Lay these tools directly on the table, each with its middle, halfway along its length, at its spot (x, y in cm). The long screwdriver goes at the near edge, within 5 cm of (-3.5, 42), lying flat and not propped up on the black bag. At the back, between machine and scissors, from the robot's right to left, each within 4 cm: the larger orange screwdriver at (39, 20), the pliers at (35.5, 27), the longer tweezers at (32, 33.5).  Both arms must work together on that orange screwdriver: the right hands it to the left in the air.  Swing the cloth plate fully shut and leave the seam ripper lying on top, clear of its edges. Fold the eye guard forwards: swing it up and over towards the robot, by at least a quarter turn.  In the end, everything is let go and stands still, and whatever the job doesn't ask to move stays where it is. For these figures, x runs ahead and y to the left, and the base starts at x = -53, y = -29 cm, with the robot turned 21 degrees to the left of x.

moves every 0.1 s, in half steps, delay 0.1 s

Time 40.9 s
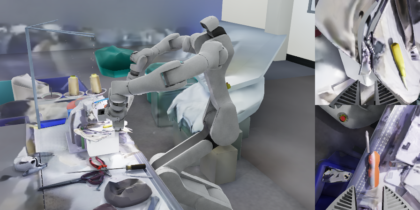C521 R449696743468595508432483429045e533608801 L451696661493583555496444583024e514580568 E500533

L526480443485504504500
L541502421479508507500
L549522408475508509500
L558532403471508508500
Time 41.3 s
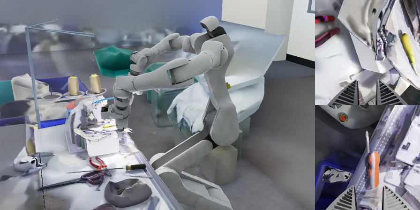C521 R449696743468595508432483429045e533608801 L456694651492587548500452588030e520576563 E500533

L556532399470508510500
L554530398472508512500e576510462
L556532399472508512500
L568540400472508510500
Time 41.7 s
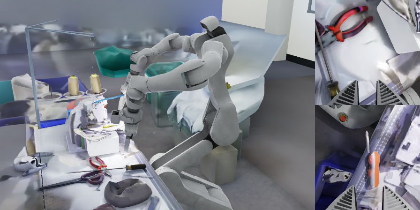C521 R449696743468595508432483429045e533608801 L468703627486596526510475596030e535576555 E500533

L566538400472508510500
L558532413474506511500
L553528424479506509500
L539520447487504506500
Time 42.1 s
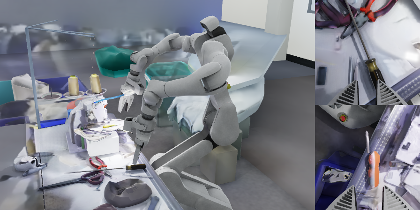C521 R449696743468595508432483429045e533608801 L478710609480597510517494598030e548578550 E500533

L493488465492502511500
L463472477494500513500
L453468488498500514500
L486492496
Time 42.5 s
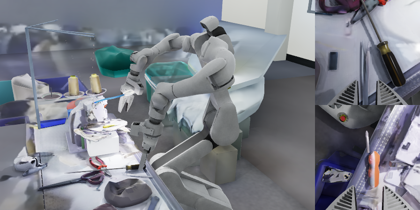C521 R449696743468595508432483429045e533608801 L486714601478598503519501598030e553575549 E500533

L480486497
L490496497
hold
hold
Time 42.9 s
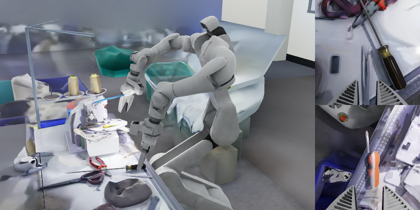C521 R449696743468595508432483429045e533608801 L484713601476597503519501598030e553574550 E500533

hold
hold
hold
hold
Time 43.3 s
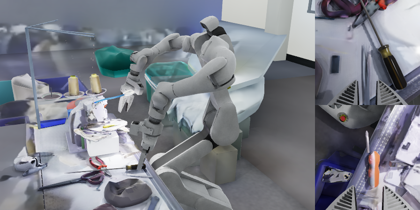C521 R449696743468595508432483429045e533608801 L484713601476597503519501598030e553574550 E500533

L496514501
L490530501
L494534501
L498530502e452486514
L496522501e458484512
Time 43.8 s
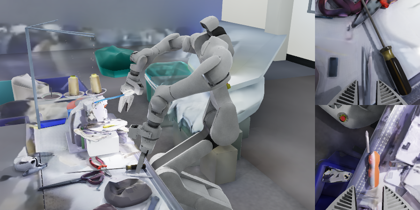C521 R449696743468595508432483429045e533608801 L483719601477597503519501598030e547574551 E500533

L480508499
L494510501
L501512504
L499510504
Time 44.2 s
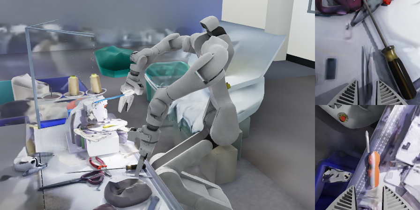C521 R449696743468595508432483429045e533608801 L481721601476597503519502598030e542572552 E500533

L499508504
L500506502e483496506
L500506502e485494506
L494500501
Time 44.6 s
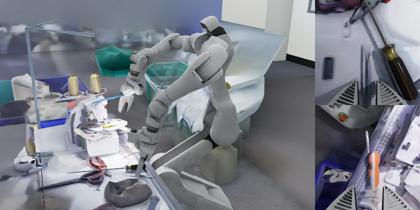C521 R449696743468595508432483429045e533608801 L481723601477597503519502598030e540572553 E500533

hold
hold
hold
hold
hold
